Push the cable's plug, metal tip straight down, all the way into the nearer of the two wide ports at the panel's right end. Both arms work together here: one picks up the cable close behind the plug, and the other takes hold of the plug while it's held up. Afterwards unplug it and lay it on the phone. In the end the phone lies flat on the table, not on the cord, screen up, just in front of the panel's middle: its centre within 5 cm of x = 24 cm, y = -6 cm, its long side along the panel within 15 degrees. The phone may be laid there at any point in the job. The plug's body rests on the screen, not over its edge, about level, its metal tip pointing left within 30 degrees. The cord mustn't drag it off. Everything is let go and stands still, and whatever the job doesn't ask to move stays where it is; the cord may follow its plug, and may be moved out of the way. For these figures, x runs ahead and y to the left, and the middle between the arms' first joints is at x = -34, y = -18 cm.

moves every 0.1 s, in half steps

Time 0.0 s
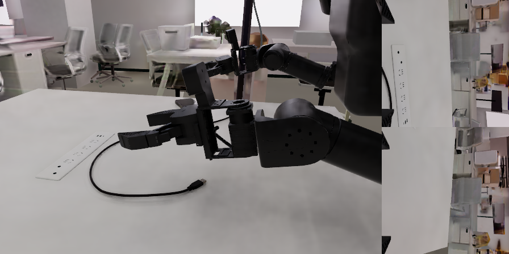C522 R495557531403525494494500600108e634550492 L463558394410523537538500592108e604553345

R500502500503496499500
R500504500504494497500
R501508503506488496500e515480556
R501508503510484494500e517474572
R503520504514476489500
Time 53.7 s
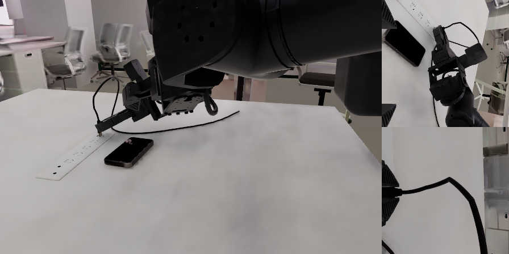C522 R430581459414547520524502597015e547517492 L484543394479552583597501525099e564485292

R501506498
R501506498
R499506497
R498508499
R498510499e507512494
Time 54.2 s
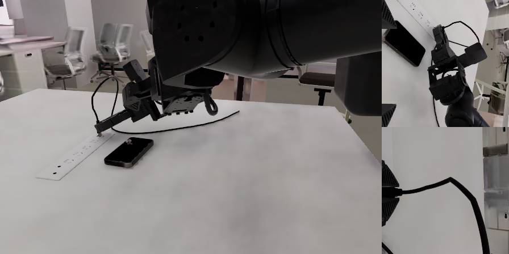C522 R430581459414547521524501597015e547517491 L484543394479552583597501525099e564485292

R498512499e507514494
R500514500
R504516497
R505520498
R508522497
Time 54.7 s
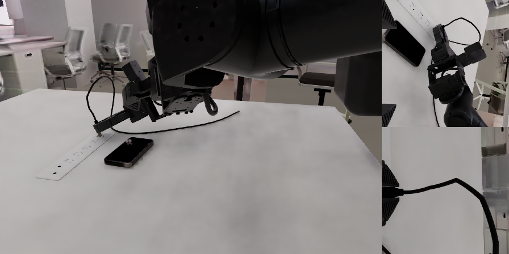C522 R429582459414546521524502597015e548518490 L484543394479552583597501525099e564485292

R510524498
R511526496
R511522496
R511520496
R511520496
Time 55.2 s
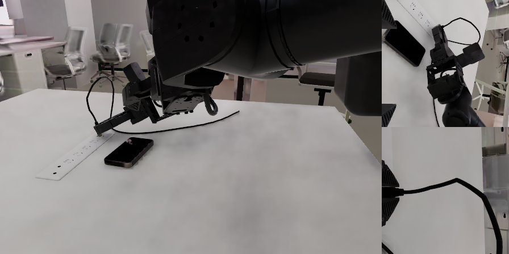C522 R429583459414546521524502597015e548519490 L484543394479552583597501525099e564485292

R511520496
R511520496
R510518498
R510518498
R510518498
R510518498
R508516497
R505512498
R503510499
R501508498
R503510499
R504512500
R505514498
R507518499
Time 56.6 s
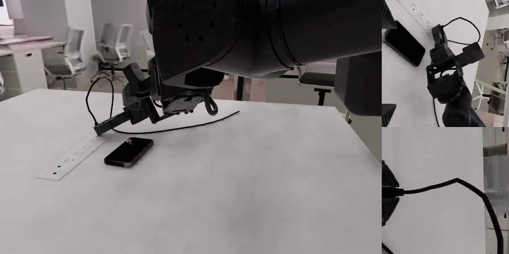C522 R429583459414546521524502597015e548519489 L484543394479552583597501525099e564485292

R507516499
R507516499
R507516499
R507516499
R507516499
R507516499
R507516499
R507516499
R505512498
R505508498
R504500500
R503494499
R501486498
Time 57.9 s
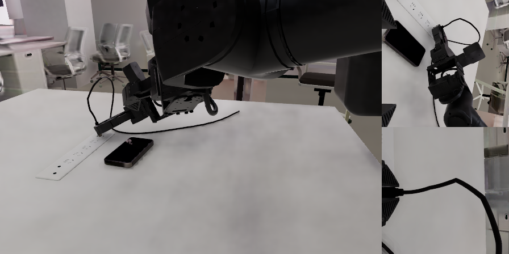C522 R429583459414547520523502597015e548518490 L484543394479552583597501525099e564485292

R499480497
R498480499
R496484498
R495488502
R495490502
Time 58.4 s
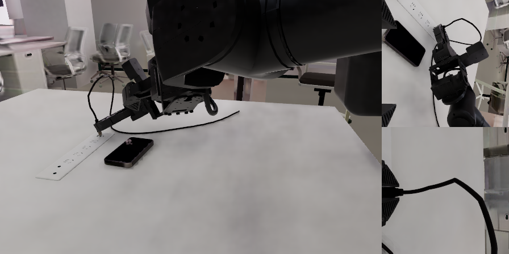C522 R429581459415548520523501597015e547517492 L484543394479552583597501525099e564485292

R497492501
R497492501
R496492503
R496494503
R497496501
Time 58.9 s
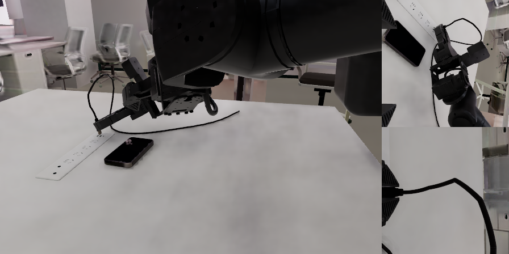C522 R429580459414548520524502597015e547517492 L484543394479552583597501525099e564485292

hold
R506500496
R512502494
R513508495
R512514499
R509516500
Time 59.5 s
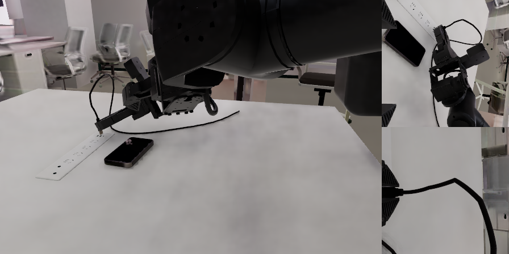C522 R430580458414547520524502597015e548517493 L484543394479552583597501525099e564485292

R507514499
R506514501
R505512498
R505512498
R504510497
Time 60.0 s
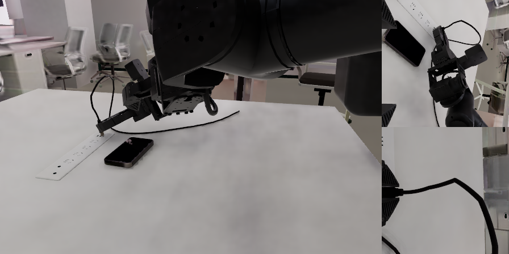C522 R431581459414547520524502597015e548518493 L484543394479552583597501525099e564485292

R503510499
R501508498
R501508498
R501508498
R501510498
